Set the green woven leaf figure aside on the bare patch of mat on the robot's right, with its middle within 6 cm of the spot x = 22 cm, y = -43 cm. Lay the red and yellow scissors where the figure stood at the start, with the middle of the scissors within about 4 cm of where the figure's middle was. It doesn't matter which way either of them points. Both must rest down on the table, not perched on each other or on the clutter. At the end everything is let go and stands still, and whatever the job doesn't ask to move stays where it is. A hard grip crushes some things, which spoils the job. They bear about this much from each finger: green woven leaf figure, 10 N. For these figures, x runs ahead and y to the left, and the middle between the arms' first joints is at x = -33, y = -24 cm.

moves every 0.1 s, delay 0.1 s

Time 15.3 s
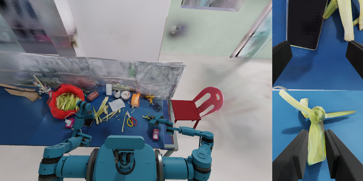C549 R548805412451571550571500570020e650735338 L392789397500600500600500502073e385763342

R500503500
R500501500501499500515
R500500500501499500515
R500500500500500500506
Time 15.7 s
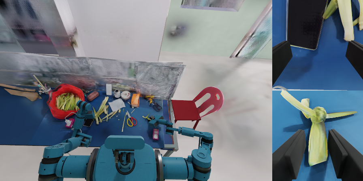C549 R548805412450571550571500571034e650736337 L392789397500600500600500502073e385763342

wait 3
R500497500
R500493500
R500489500
R500486500
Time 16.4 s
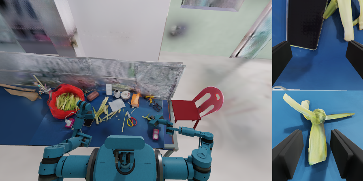C549 R548803412451571550571500571034e651735337 L392789397500600500600500502073e385763342

R501486501
R500486501e501501499
R500486500e500503498
R499486499
